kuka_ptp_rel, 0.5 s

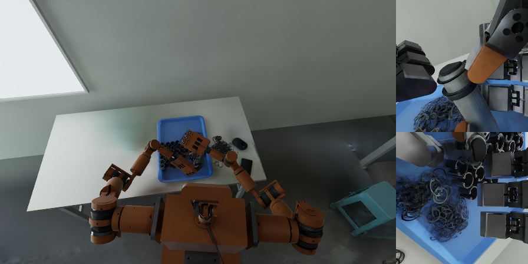R joints 140 -97 -131 -53 -62 -26 72, 542 113 125, 17 -5 -98, -97 -19 -15, 32, tips -132 -55 129, -137 -97 125, -108 -120 125, -86 -145 113. L joints -127 -76 -57 54 -86 -89 6, 541 105 66, 98 -17 -10, -15 -97 20, 26, tips -135 63 125, -126 99 122, -98 121 122, -74 144 110. Camera -166 12 1399, 56 4 -83, 6 -100 0

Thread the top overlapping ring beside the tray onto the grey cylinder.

R: PTP_REL {A1 -0.23, A2 0.09, A3 0.08, A4 0.05, A5 0.21, A6 -0.28, A7 -0.43}
R: GRIP(51.5)
R: SET_thumb({thumb_x 0.9, thumb_y 2.0, thumb_z 2.0})
R: SET_index({index_x -13.1, index_y -11.4, index_z 5.6})
R: SET_middle({middle_x -18.8, middle_y -16.5, middle_z 3.8})
R: SET_ring({ring_x -17.5, ring_y -16.5, ring_z 3.6})
L: GRIP(25.4)
